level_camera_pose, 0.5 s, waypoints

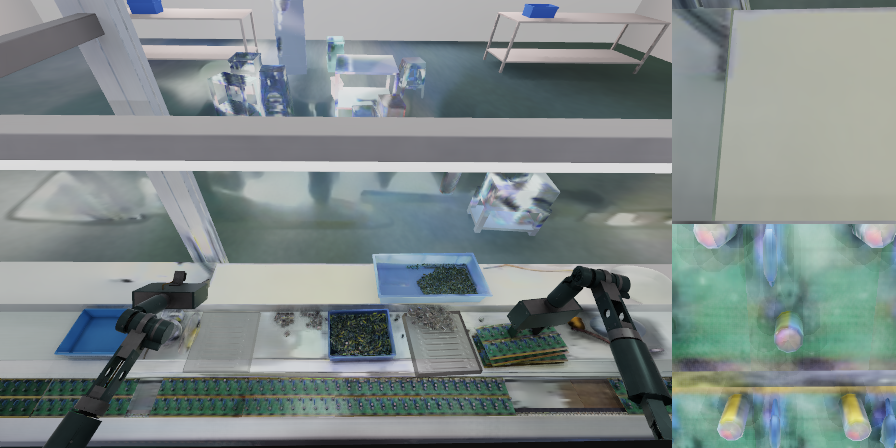R 569 833 395, 0 100 1, 99 0 12, 66. L -424 741 495, -3 66 75, 100 3 1, 80. Base. Camera 893, 1 70 71, 100 -1 0
R642708349500600501599500512066 L394685374497566575600503501080 B500500500

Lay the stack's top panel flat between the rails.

R641703348500600501599499513055
